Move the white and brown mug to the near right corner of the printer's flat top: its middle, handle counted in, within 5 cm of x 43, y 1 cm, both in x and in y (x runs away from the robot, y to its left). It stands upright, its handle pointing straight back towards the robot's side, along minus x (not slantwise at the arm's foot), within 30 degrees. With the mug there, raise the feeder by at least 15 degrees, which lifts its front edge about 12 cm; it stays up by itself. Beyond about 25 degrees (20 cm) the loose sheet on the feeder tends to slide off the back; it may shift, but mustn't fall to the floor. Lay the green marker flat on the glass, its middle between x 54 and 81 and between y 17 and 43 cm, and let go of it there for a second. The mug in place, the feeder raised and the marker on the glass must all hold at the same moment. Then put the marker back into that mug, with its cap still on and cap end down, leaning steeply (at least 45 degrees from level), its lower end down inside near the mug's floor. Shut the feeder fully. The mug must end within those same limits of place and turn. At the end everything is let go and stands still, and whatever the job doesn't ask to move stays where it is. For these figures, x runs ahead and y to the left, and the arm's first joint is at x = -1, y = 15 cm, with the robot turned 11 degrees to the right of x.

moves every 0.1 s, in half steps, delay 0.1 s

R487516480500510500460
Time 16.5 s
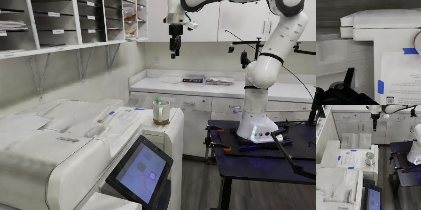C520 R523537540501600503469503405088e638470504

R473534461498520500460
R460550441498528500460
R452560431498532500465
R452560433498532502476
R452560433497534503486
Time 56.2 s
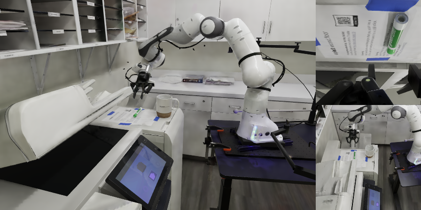C520 R468595549480563425597500474044e574498544

R535558502496496499500
R537558502
R537558502496496499500
R535554500
R529540500
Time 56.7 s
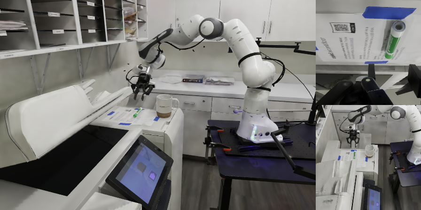C520 R470599550481562424597499475044e573499545

R518518498
R507500496
R500490498
R497488497
R499488496
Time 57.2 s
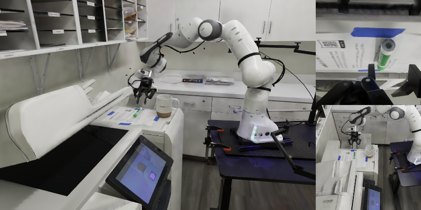C520 R473604550482561423597499476044e572501547

R499490496
R501494496
R501500496
R501504496
R500504498
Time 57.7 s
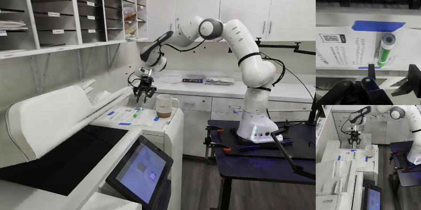C520 R473602550482561423597499477044e573500546

R498504500
R497502503
R497502503
R497502503
hold
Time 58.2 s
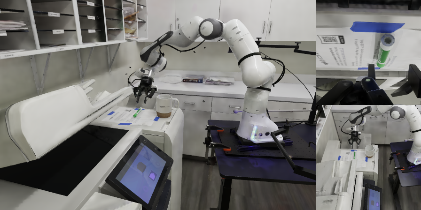C520 R473602549482562423597499476044e573500546

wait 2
R497512497
R496522491500498500500
R493534487
R493544485500496500500
R491548488
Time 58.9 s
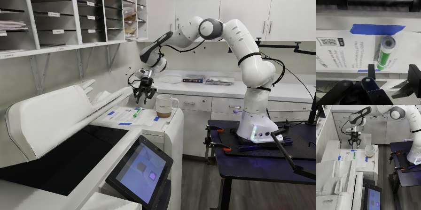C520 R473604548482562424597499476044e573500546

R492550490498494502500
R492544494498494502500
R491540496498494502500
R490532500499494504500
R490526500499494504500
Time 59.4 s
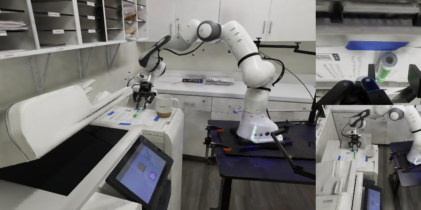C520 R472610545483562423597498477044e571502546

R489518505501494504500
R489514507501496504500
R489512507
R489510507
R491510506499496504460
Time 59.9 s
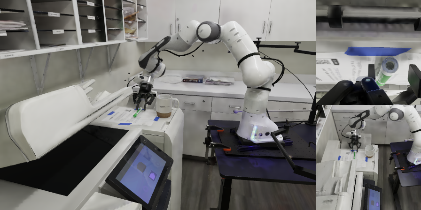C520 R472612545483562423597498477044e570503546

R491510506498496502460
R493508506498496502460
R495506503500496500469
R500502502500498500480
R504502499500498498482
